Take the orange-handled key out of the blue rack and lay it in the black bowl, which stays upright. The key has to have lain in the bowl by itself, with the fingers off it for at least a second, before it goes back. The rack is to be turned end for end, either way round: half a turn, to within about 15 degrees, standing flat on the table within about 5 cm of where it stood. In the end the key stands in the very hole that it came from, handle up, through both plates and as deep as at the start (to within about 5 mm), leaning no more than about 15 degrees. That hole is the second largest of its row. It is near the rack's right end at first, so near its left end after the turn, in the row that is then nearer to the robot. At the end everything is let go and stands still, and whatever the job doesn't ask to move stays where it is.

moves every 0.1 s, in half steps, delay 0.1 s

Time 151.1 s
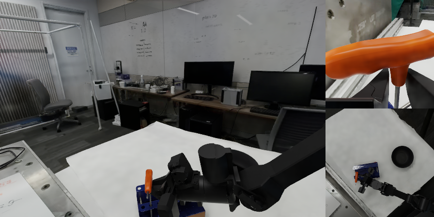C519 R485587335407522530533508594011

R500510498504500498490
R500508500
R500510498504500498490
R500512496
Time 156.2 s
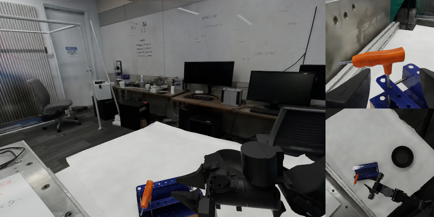C519 R503580328407520532533501594041

done
